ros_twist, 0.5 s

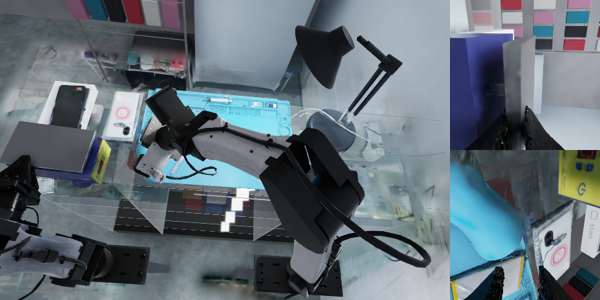R 286 158 76, 20 58 -79, 18 77 61, 28. L 203 425 98, 98 12 -16, 16 0 99, 12. Camera -9 2 714, 42 -5 -91, 6 -100 8

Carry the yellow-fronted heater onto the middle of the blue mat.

right_twist: {linear: {x: 0.017, y: 0.079, z: 0.051}, angular: {x: 1.07, y: -0.09, z: 0.46}}
right_gripper: {position: 0.028}
left_twist: {linear: {x: 0.000, y: 0.000, z: 0.000}, angular: {x: 0.00, y: 0.00, z: 0.00}}
left_gripper: {position: 0.003}
